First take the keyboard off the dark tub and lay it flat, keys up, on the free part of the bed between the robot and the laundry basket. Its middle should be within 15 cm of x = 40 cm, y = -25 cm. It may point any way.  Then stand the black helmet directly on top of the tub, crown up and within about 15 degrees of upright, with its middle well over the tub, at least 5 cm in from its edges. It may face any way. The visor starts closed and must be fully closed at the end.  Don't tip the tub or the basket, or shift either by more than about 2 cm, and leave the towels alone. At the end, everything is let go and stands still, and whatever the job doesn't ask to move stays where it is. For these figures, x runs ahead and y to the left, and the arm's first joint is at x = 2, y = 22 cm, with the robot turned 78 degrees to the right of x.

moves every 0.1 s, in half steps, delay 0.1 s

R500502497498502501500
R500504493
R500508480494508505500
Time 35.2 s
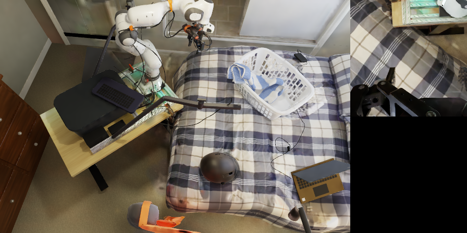C563 R529804529481596481445506584084e426742517

R500512470488514507500
R501520450481522511500
R500524436475528516500
R499528421470534520500
R499530414466538522500
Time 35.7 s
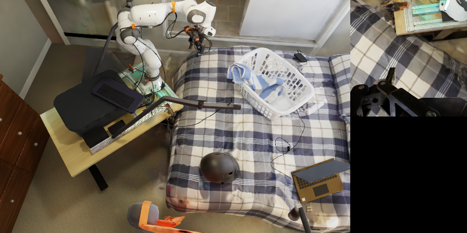C563 R529808522473593475454511588084e431740520

R500530408463540524500
R502526407463542524500
R504524408460542524500
R506522409460542524500
R504522410460542524500
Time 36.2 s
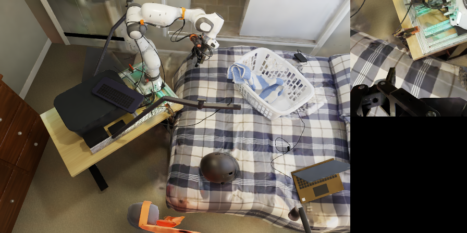C563 R529816506455582465474525593084e444737525

R502520412462542525500
R495520415462542525500
R487520418462542525500
R475520422460542524500
R465518424460542524500
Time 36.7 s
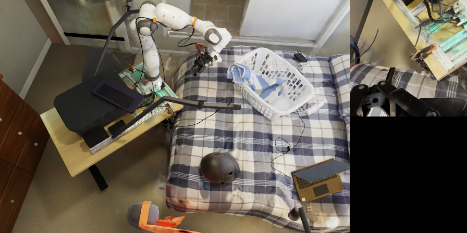C563 R526823491435566463492542590084e461736529

R453518428460542524500
R443516432460542524500
R437516434460542524500
R434518437460540524500
R432520438460540524500
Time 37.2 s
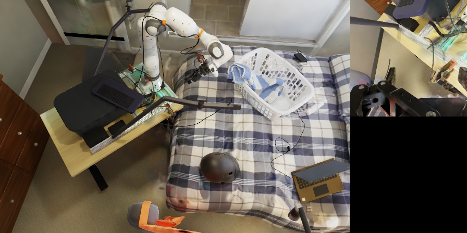C563 R515829479418549469507561579084e474738529

R431520439462540525500
R430522437462540525500
R430522437462540525500
R431520439462538525500
R432520438460538527500
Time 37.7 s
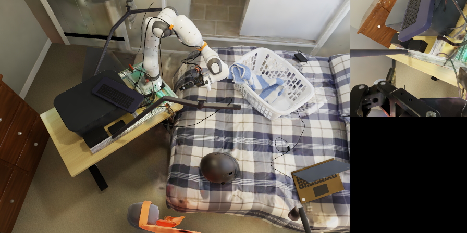C563 R501836469407532483515577561084e486743527

R435520441460538527500
R435522441462538525500
R457512457473528520500
R455516466473528517500
R448522473472528516500
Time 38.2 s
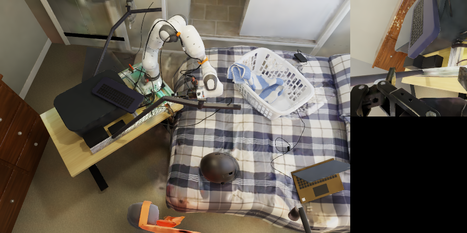C563 R489841459401516498514590542084e497749522

R454520481475526513500
R443528487475528513500
R437536489474530512500
R436538490475528510500
R425542493475528510500
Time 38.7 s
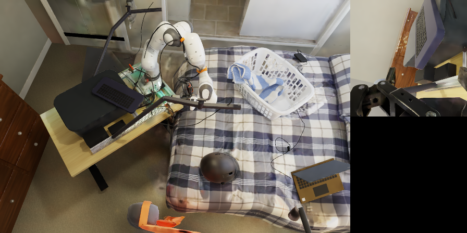C563 R477845456401507511510596526084e504755517

R422544498475528510500
R415546502475528510500
R439536505480520507500
R444532504482520506500
R449530505482518506500
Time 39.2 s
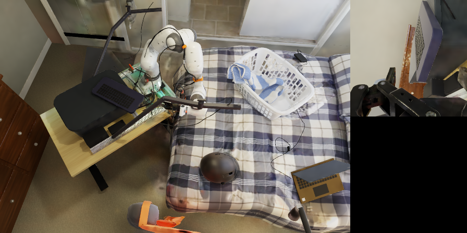C563 R462852456403501525505599513084e509761511

R450530507484518505500
R455528506485516503500
R459526505487514502500
R466522505487512502500
R474518504488510501500
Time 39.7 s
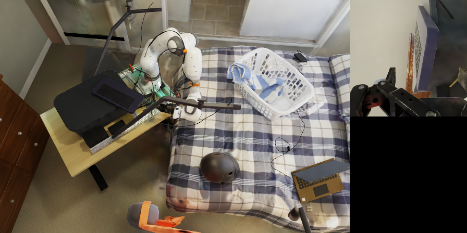C563 R455856456405499532501600506084e510764508

R478516504490510500500
R479516505490510500500
R482514506492508499500
R484514505492508499500
R484514505492508499500
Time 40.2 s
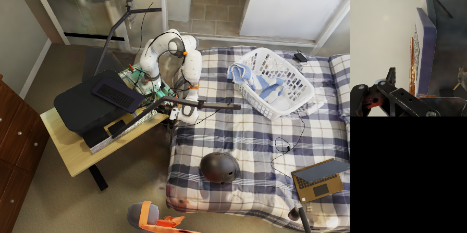C563 R451857456406498535499600503084e511766506

R486514505493508498500
R491512504493506498500
R494510505495506496500
R496508505495504496500
R498508504495504496500
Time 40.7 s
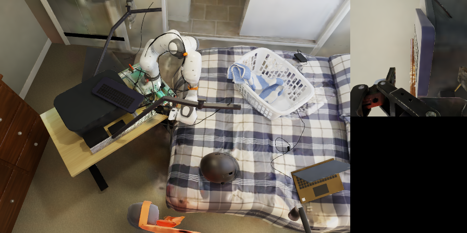C563 R450858456407498536499600502084e512767505

R498508504495504496500
R497506502498504497500
R497502502
hold
hold
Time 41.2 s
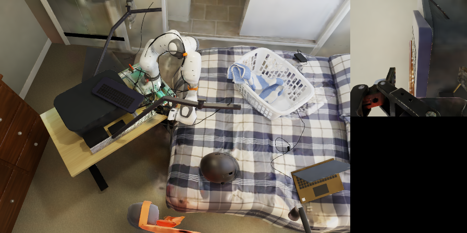C563 R449859456407500538500600500084e511767505

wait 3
R491500504
R479502508
R450506517499502498489
R425506523499504498489
R429504522500504500491
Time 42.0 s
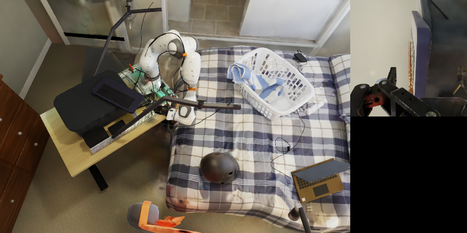C563 R445860458408501539500600499073e511767504

R425500523500502500491
R422498522500498500491
R422494522503496500484
R424492525503494500491
R440490519502494499489
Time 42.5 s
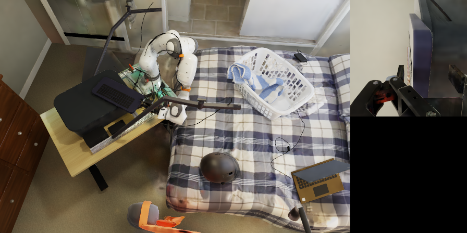C563 R432862463409500542500600499055e508765503

R455490513
R474490504502494499460
R484490499502494499460
R488490494501494502460
R490490493501494502461
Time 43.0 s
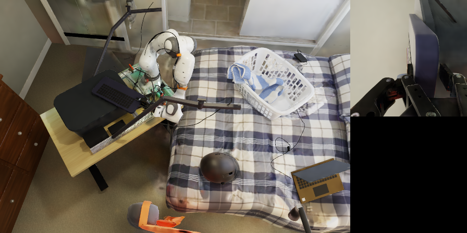C563 R428861465409501542501600499029e506763503

R489494495501496502470
R489498495502496499474
R489498495502496499474
R489498495502496499474
R489498495
R489498495
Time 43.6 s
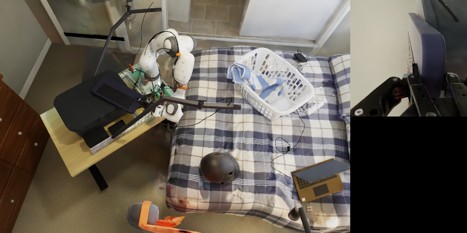C563 R428861465409501541501600499026e506762503

R489500495
R489500495
R489480495
R489460495
R499434491
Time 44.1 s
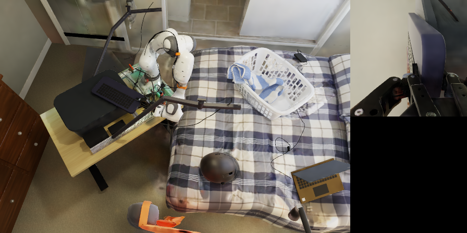C563 R427860465409502541502600499026e504760504

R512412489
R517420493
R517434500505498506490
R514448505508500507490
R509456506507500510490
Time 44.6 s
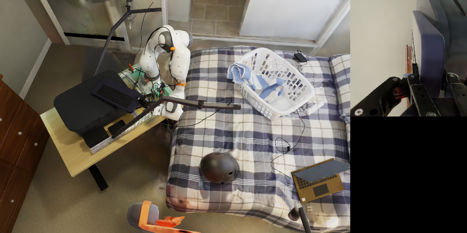C563 R427854463408506540505600496026e499755506

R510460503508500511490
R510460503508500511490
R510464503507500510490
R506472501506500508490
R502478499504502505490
